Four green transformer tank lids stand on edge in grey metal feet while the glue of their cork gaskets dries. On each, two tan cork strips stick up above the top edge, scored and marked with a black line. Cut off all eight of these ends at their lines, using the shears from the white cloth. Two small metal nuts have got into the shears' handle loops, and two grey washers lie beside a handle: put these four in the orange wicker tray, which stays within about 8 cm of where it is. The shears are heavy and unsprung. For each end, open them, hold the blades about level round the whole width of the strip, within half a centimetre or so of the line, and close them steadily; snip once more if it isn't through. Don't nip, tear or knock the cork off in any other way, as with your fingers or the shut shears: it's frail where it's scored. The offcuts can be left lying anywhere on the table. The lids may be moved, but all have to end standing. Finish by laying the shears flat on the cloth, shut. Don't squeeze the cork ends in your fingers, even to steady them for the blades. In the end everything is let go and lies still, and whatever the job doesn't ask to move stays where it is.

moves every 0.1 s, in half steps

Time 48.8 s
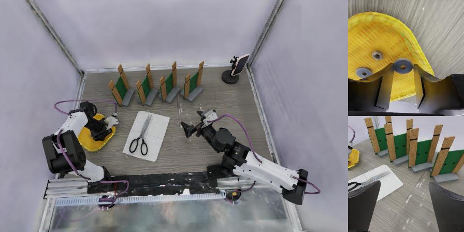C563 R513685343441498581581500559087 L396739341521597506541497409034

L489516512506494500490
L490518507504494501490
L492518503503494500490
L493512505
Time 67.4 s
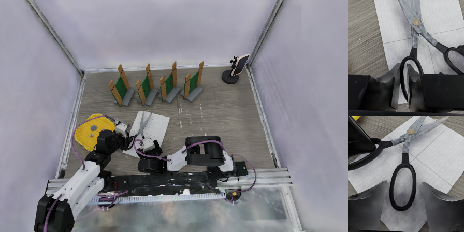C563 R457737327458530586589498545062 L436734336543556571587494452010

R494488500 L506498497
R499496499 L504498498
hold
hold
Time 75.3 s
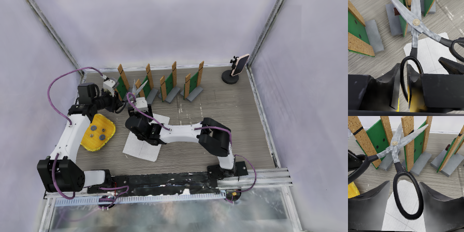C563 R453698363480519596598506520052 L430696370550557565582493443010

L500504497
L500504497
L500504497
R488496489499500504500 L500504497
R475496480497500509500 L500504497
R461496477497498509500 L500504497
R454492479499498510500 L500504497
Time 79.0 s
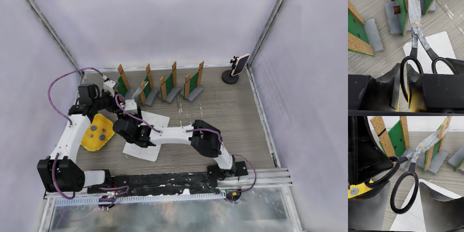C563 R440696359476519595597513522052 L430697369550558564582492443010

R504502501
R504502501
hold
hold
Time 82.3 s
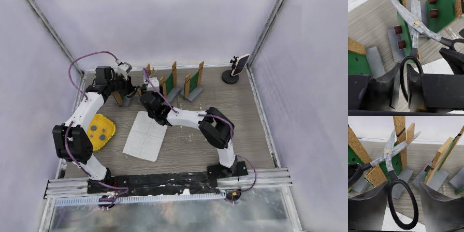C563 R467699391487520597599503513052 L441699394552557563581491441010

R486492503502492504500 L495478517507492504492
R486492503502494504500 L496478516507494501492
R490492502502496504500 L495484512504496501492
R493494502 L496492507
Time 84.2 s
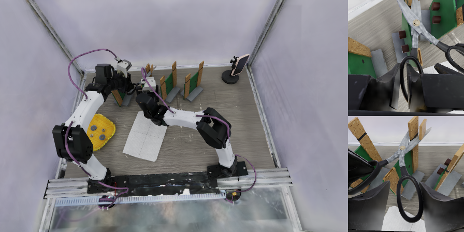C563 R460696389483518597598512515052 L441696397550556566582494443010

R478516485
R477510487
R471508484
R471508481
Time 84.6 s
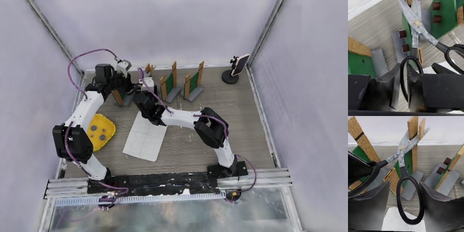C563 R459697390487518597599510512052 L440697397549556566582494444010

R462502479497496503500
R457496476497494506500
R458496478497494506500
R464496477499492507500
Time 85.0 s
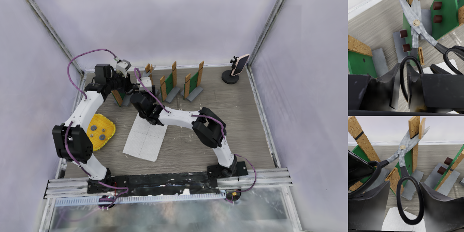C563 R458697390489519598599508510052 L440697397549556566583494444010

R468496479499492507500 L504500498
R468496479499490510500 L504500498
R468496479499490510500 L504500498
R467496477499490510500 L504500498
R468496479499492507500 L504500498
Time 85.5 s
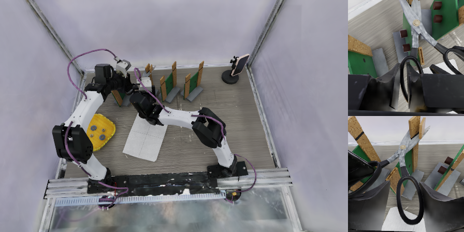C563 R457697389488519597599509510052 L440696397549556566582494444010

R470496480499492507500 L504500498
R481498488499494504500 L504500498
hold
R512502508
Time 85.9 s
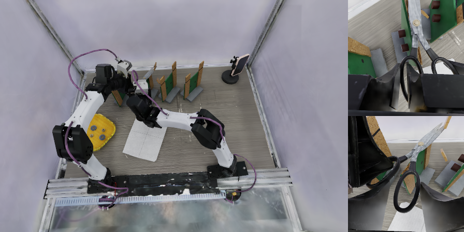C563 R451696385481519596598514517052 L441697396550557566582494443009

R520504513501506496500
R520504513501506496500 L494498503
R517504511501506496500 L494498503
R517504508501506496500 L496498502
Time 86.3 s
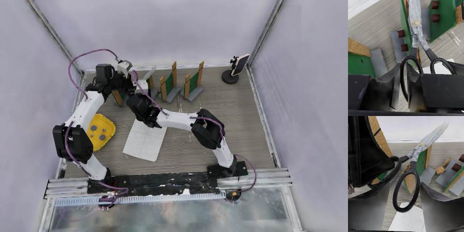C563 R450696385480519596597514517052 L441697396550557566582494443009

R516504506501506496500
R516504506501506496500
R514504505501504496500
R511506502
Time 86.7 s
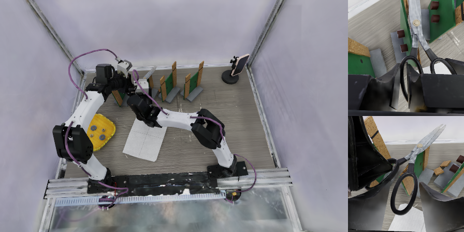C563 R452696386482518597598514515052 L441697396550557566582494443009

R508506500
R504504498
hold
hold
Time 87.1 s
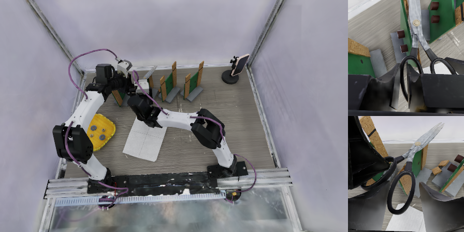C563 R452697386483519597598512515052 L441696396550556566582494443009

hold
R516502506501498493500
R532506513502496486500 L499502499
R549506515502498486500 L500502497
R556492513501498490500 L500502494
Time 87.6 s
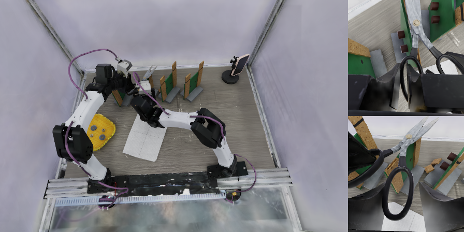C563 R458702388486521597599503513052 L441696396550556566582494443009

R547468508501498499500 L498496490
R535456503503498503500 L498492487497500500492
R514446488503496506518 L495480482
R500448473502496504517 L493470475
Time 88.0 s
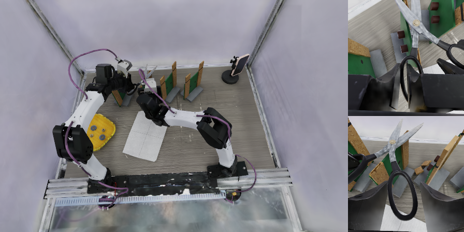C563 R465699389488520597599502512062 L441697396550557566582494443009

R487452455502498504514 L487460458500502500492
R484454444502500504500 L481450444
R472456422502502507500 L476446423506504500492
R464456409502502510500 L471456405507506501492
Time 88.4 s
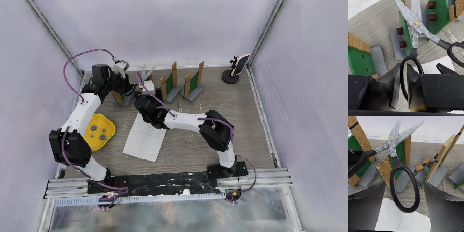C563 R463696382488520597599500512069 L439691391550555566582494443009

R473458429502502513500 L477480413501508501492
R476460429503500514500 L484506411496510502492
R480462427502496515500 L488520413492512503492
R480466421502494515500 L489532408492512503492
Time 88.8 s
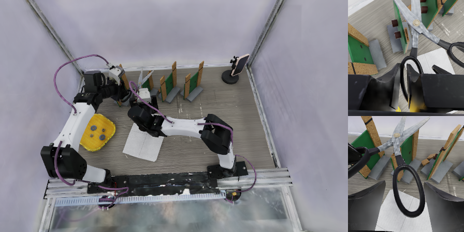C563 R458694371486519597599503514069 L437690380553554566580495440009

R489482408500492511500 L493526401493514505492
R501500402499490507500 L499518401496514502492
R512514405499492504500 L503518402496516502492
R512510410499492504500 L508520412496514502492
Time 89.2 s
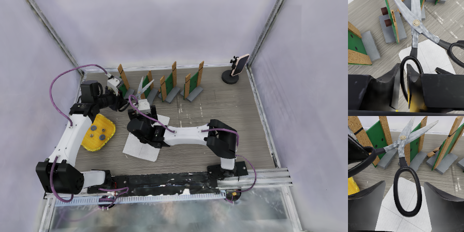C563 R458695357479518596598504520069 L437690368556554563576497436009

R508502420499494507500 L508526423496514502492
R505496433499496507500 L508528436493510502492
R505496445499498507500 L509528446493510502492
R507498460 L507524457493508502492
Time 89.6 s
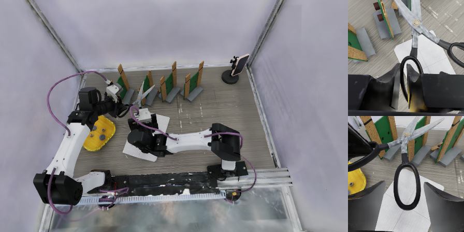C563 R457696348476518595597507524069 L437691361557553563575498433009

R513500474 L514526467492508500492
R519500485 L522528474492508500492
R521500489 L526530478490510502492
R521498489 L525528482490508502492
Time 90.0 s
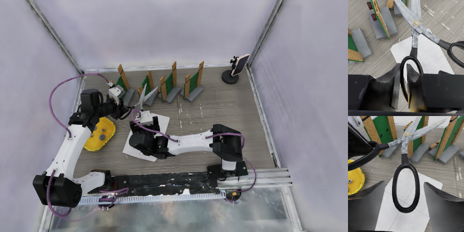C563 R459697346476518595597506523069 L440692359559553560572498431009

R514494491 L515524487492506500492
R514494494500502503500 L511526491492504500492
R513494495 L512528492492502500492
R515496498 L517530494490504502492
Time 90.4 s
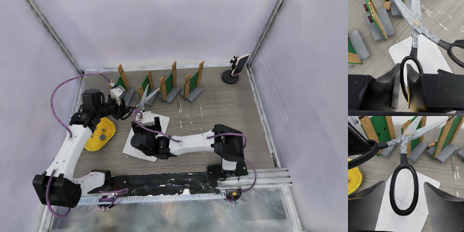C563 R461698346476519595597505523069 L442692358561553559571498429009

R514494497 L514530494490504502492
R507490495500502506500 L507532495489500500492
R501486496500502506500 L500530497489498500492
R501486496500502506500 L498530496489498500492
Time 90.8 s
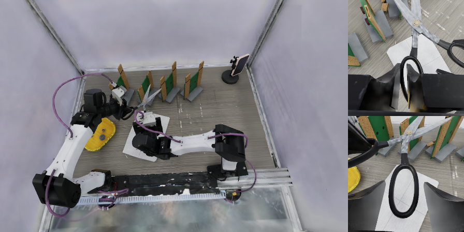C563 R462699346477519595597505523069 L443692358562553558569498428009

R501486496500502506500 L498530496489498500492
R500486494500502506500 L500532494487498502492
R500488494 L500528494490498502492
R500488497 L498522496492498500492
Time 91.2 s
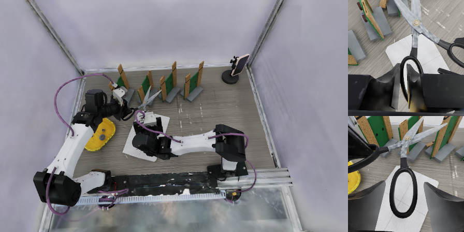C563 R463698346478518596597506521069 L443695358562555557570496428009

R500490497 L498512496
R497492497 L499504499
R494494497
R494494497
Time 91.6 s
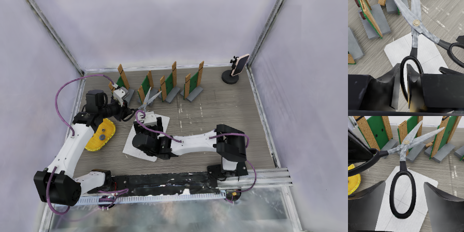C563 R463697346478518596597507521069 L443696358562555556570495429009

R496496499
hold
hold
hold
R516504523499498499482 L512498522
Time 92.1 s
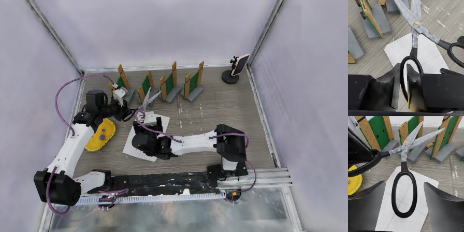C563 R463697346478518596597507521067 L443696358561555556570495429009

R534504548499498499482 L526498546500498500492
R545504561499498499486 L535494562
R552510576499504499500 L541478579507496498492
R544514571500506497500 L540454586515496495492
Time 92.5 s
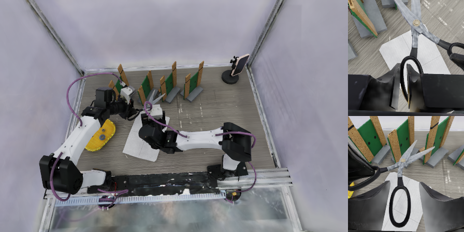C563 R470695355482517597598509517052 L448703363560561551570490429009

R532520560498504496500 L537444584520498494492
R529526551497504494500 L534446575518498495492
R523524543497502494500 L528452564517500497492
R520524537498502496500 L526456554514500497492
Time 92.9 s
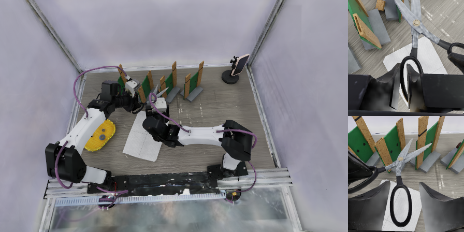C563 R475695362487517598599509511052 L452702371561560552570490429009

R517524532498502496500 L522456547514500497492
R514526526 L519454545514500497492
R508528518497498494500 L514452538517500497492
R506530517497498494500 L514452535517500497492
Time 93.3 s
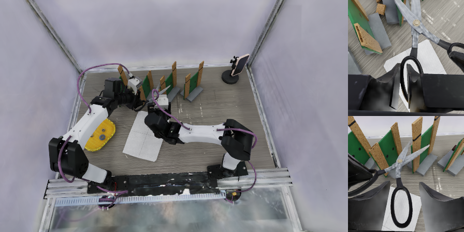C563 R477694366490516598599509508052 L454702374561560552570490429009

R506532517495498493500 L514452535515500495492
R509532519495500493500 L516454536514500497492
R511532524495500493500 L517454540514500497492
R508532518495498493500 L514454535514500497492
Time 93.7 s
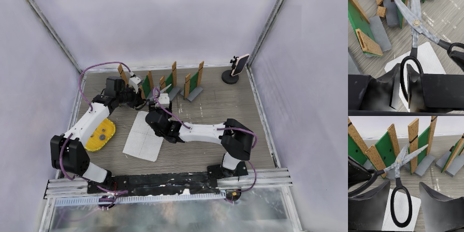C563 R478694368492516598599509506052 L456702376561560552570490429009

R503532514495498493500 L511454529514500497492
R499532507495496493500 L508454524514500497492
R497532506495496493500 L507454522515500495492
R497532506495496493500 L507454522515500495492
R497532506495496493500 L507454522515500495492
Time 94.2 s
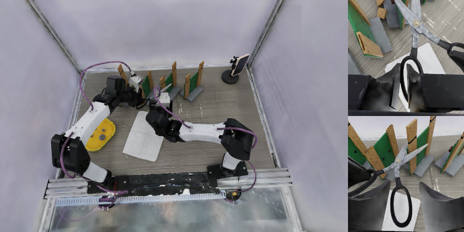C563 R479694368493517598599509506052 L456701377561560552570491429009

R497530506495496493500 L508456521514500497492
R499528504497496494500 L506464517511500497492
R500520503 L503480508507500498492
R500508500
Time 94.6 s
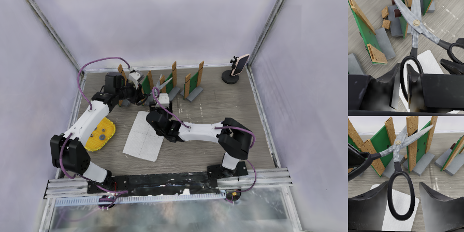C563 R479699369491519598600506508052 L457696380562555556570494429009

L498504496
R499494501 L498504496
R500496500 L498504496
L498504496
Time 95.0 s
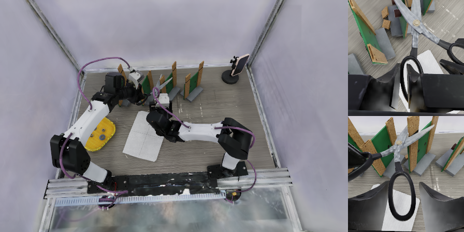C563 R478698369491519598599507508052 L457696380562555556570494429009

L498504496
L498504496
L498504496
L498504496
L498504496
R481498494500500503500 L497504497
R466496490499498507500 L498504496
R453496486499498510500 L498504496
R459490489500500511500 L498504496
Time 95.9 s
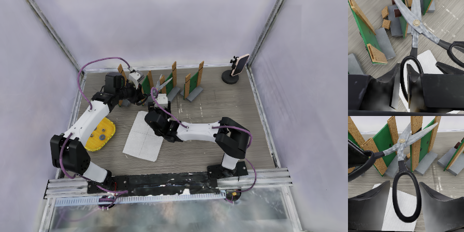C563 R476700369490519598599507509052 L457696380562556556570494429009

R461486489500500511500 L497504497
R469484493500500511500
R467482497500502508500
R467484497502502507500
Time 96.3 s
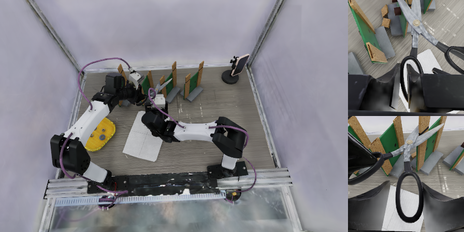C563 R473700369490519598599509508052 L457697380561556556570494429009

R470484497
R464478494500498508500
R457472493500496511500 L501496499
R457472493500494511500 L503496497
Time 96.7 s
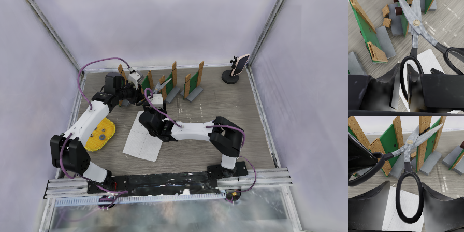C563 R471700369492519598600507506052 L456697380561556556571494429009

R463474493502494513500 L503496497
R466474490501494514500 L506498497
R466474490501494514500 L506498497
R466474490501494514500 L506498497
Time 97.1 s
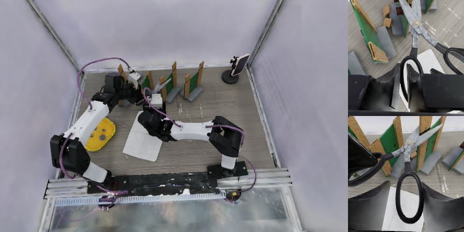C563 R471700369493519598600507506052 L456697380561556556571494430009

R466474490501494514500 L506498497
R467474491502494515500 L506498497
R470474491502492515500 L506500497
R476478494502494513500 L506500497
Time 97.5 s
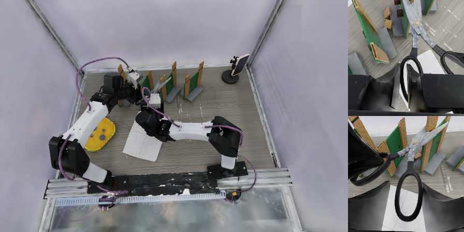C563 R467697368490519598599512508052 L456695380561555557571495429009

R489490498502496507500 L507512498
R507502504 L506512500
R509502505 L509506503
R517508505498504493500 L503506506
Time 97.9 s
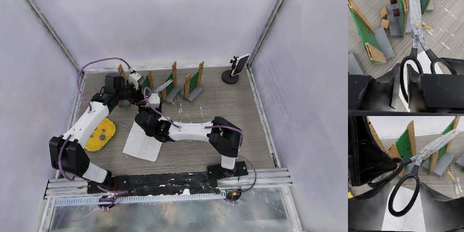C563 R464695367486517597598517511052 L457695379562555556569494428010

R520512505498504490500 L495508509
R520512505498504490500 L495508509
R519512504498504490500 L495508506
R516510501500504492500 L495508506
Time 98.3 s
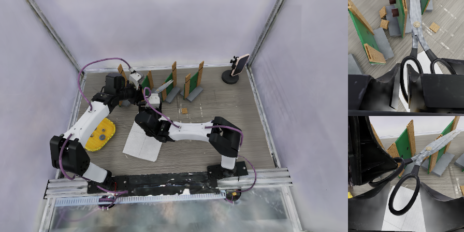C563 R464695367486518597598516511052 L458696379563555555569494428010

R514510499500504492500 L496502504
R513506501500504494500 L497500503
R511506500500504494500 L497498503
R510504501 L497498503
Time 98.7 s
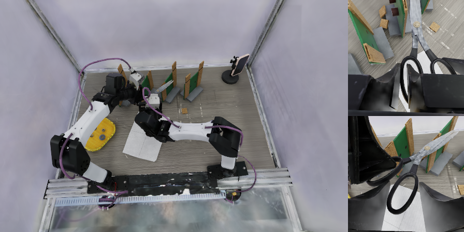C563 R465696367487519597598514511052 L458697379563556555569493428010

R507502501 L497498503
R504500501 L497498503
L497498503
L497498503
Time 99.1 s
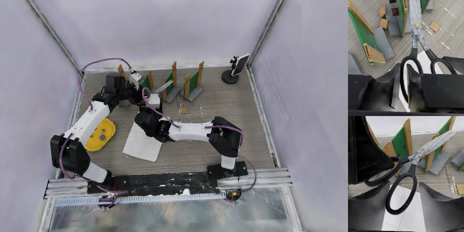C563 R466696367488518598599513509052 L458697379563556555569493428010

L497498503
L497498503
L497498503
R519502506501500493500 L497492506503498500492
R534502513501500484500 L499488510504498498492
R550496517501502484500 L501482514506496497492
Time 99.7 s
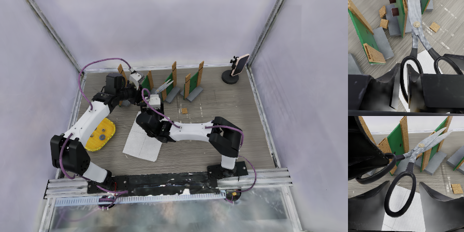C563 R469699368490519598599507509052 L458697379563556555569493428010

R552482521501504493500 L502478518508496497492
R555472529501506501500 L507474528508496497492
R558474537500508503500 L513472536510496495492
R550482552500508503500 L526472551510498495492
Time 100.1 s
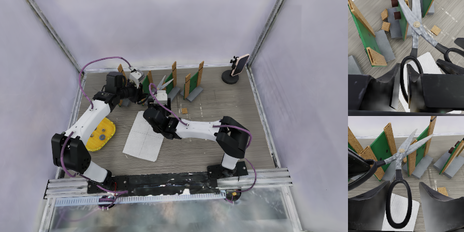C563 R479695373497518598600505502052 L459696382562554556570493429010

R536486561502506504500 L536472564510498495492
R531498567 L545476575508498497492
R528502567502496504500 L552480576508498497492
R518506557502494504500 L548480560507498498492
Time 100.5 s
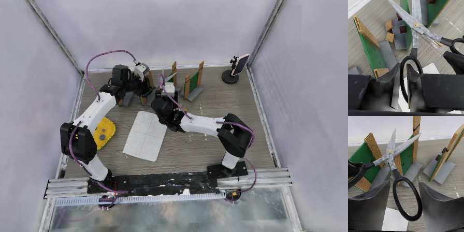C563 R488696383504518598600504496052 L464697393562553557571493430010

R513506548502492504500 L540482548507498498492
R503506538500492506500 L531480540507498498492
R501510534500492506500 L527478536507498498492
R501510531499492504500 L522480532507500498492
